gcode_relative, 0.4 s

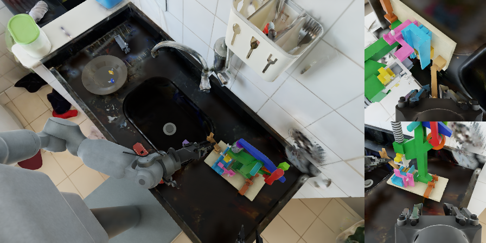R 387 -364 323, 62 35 -70, 50 -87 0, 44. L 527 -79 231, 90 -26 -36, -8 71 -70, 21. Camera 293 -157 1080, 23 25 -94, 73 -68 0

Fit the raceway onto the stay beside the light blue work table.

T1 G91 G1 X0.0 Y0.0 Z0.0 A0.0 B0.0 C0.0 S45.3
T2 G91 G1 X-5.3 Y2.0 Z2.6 A0.0 B0.0 C0.0 S24.8
